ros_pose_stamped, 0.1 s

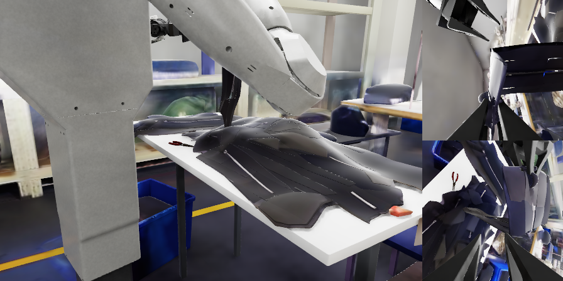R 470 23 450, 40 61 -68, 68 31 67, 35. L 507 155 458, 45 -89 0, 14 7 -99, 9. Camera -253 -776 359, 62 74 -26, 77 -64 0
right_pose: {position: {x: 0.4701, y: 0.0225, z: 0.4502}, orientation: {x: 0.434, y: 0.809, z: 0.396, w: 0.033}}
right_gripper: {position: 0.0350}
left_pose: {position: {x: 0.5072, y: 0.1552, z: 0.4581}, orientation: {x: -0.109, y: 0.700, z: -0.671, w: 0.217}}
left_gripper: {position: 0.0095}

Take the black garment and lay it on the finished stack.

right_pose: {position: {x: 0.4635, y: 0.0104, z: 0.4332}, orientation: {x: 0.444, y: 0.805, z: 0.392, w: 0.043}}
right_gripper: {position: 0.0359}
left_pose: {position: {x: 0.5331, y: 0.1843, z: 0.4620}, orientation: {x: -0.146, y: 0.694, z: -0.667, w: 0.227}}
left_gripper: {position: 0.0000}
